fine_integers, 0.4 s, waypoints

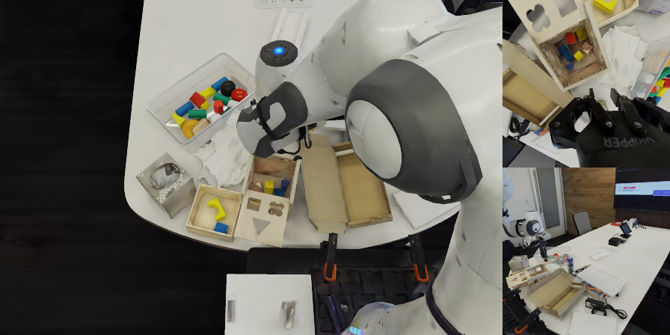R 492 227 192, 9 -2 -100, 61 79 4, 41. Camera -10 293 1008, 45 -2 -89, -1 -100 1
49228,22738,19249,9818,28897,183,4085

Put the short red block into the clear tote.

43353,19443,17071,14701,27789,-118,4002
